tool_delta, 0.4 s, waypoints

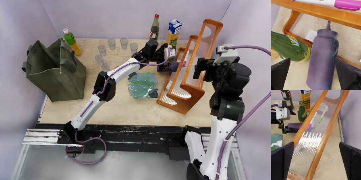R 311 522 391, 5 24 97, 100 -9 -3, 90. L 211 764 616, 90 35 24, 13 31 -94, 90. Camera 890, 0 89 46, 100 0 0

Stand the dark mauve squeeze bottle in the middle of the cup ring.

R500500500 L484518521498501500501
